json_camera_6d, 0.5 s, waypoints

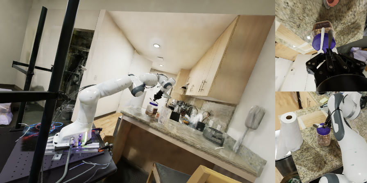R 216 112 1153, -55 70 46, -77 -20 -60, 5. Camera 344, 30 -95 -8
{"arm": {"position": [0.216, 0.112, 1.153], "rotation": [0.328, 0.685, -0.651, -0.772, -0.203, -0.603], "gripper": 0.005}}

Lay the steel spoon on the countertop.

{"arm": {"position": [0.142, 0.105, 1.078], "rotation": [-0.064, 0.458, -0.887, -0.937, -0.333, -0.104], "gripper": 0.000}}
